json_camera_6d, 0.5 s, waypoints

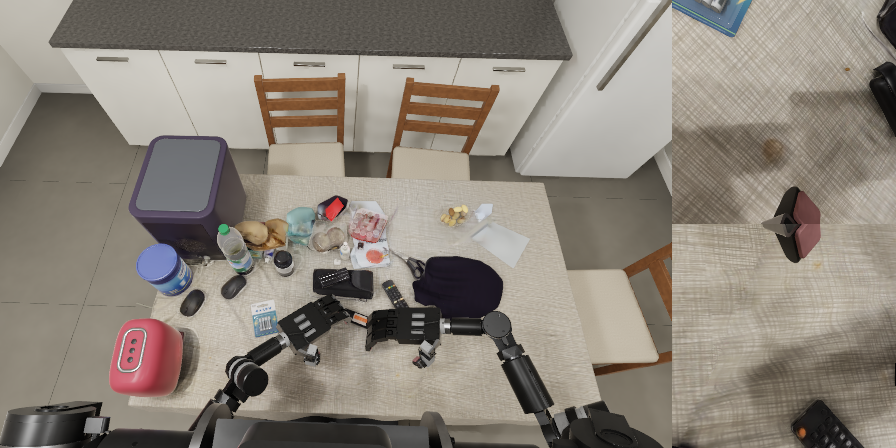R 234 426 1255, -53 85 -1, -40 -24 88, 112, tips -36 86 165, 53 205 223, 48 232 198, 56 246 162. L -57 398 1273, 76 59 26, -10 50 -86, 115, tips -32 -93 163, 49 -213 208, 46 -239 182, 46 -257 150. Camera 1371, 0 -47 -88
{"right": {"position": [0.234, 0.426, 1.255], "rotation": [-0.748, -0.469, -0.470, -0.401, -0.245, 0.883], "gripper": 0.112, "thumb": [-0.036, 0.086, 0.165], "index": [0.053, 0.205, 0.223], "middle": [0.048, 0.232, 0.198], "ring": [0.056, 0.246, 0.162]}, "left": {"position": [-0.057, 0.398, 1.273], "rotation": [0.637, -0.633, -0.440, -0.095, 0.502, -0.859], "gripper": 0.115, "thumb": [-0.032, -0.093, 0.163], "index": [0.049, -0.213, 0.208], "middle": [0.046, -0.239, 0.182], "ring": [0.046, -0.257, 0.150]}}

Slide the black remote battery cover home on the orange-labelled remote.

{"right": {"position": [0.234, 0.425, 1.255], "rotation": [-0.747, -0.470, -0.470, -0.401, -0.244, 0.883], "gripper": 0.112, "thumb": [-0.036, 0.086, 0.165], "index": [0.053, 0.205, 0.223], "middle": [0.048, 0.232, 0.198], "ring": [0.057, 0.247, 0.162]}, "left": {"position": [-0.063, 0.395, 1.284], "rotation": [0.656, -0.612, -0.441, -0.125, 0.488, -0.864], "gripper": 0.114, "thumb": [-0.032, -0.093, 0.163], "index": [0.049, -0.213, 0.208], "middle": [0.048, -0.238, 0.181], "ring": [0.046, -0.257, 0.150]}}
